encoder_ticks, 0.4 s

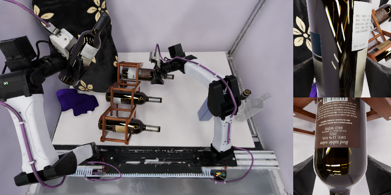R joints 23 120 98 -28 -48 -43, 424 5 147, 8 86 -50, 100 -9 1, 75. L joints 14 69 101 -61 41 37, 293 283 426, 80 -48 -36, -58 -77 -27, 75. Camera -112 13 853, 49 3 -87, 1 -100 -3
2315,3415,3167,1731,1499,1562,75,2209,2837,3200,1359,2513,2470,75

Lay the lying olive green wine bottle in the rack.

2346,3449,3220,1733,1521,1597,34,2209,2837,3200,1359,2513,2470,34
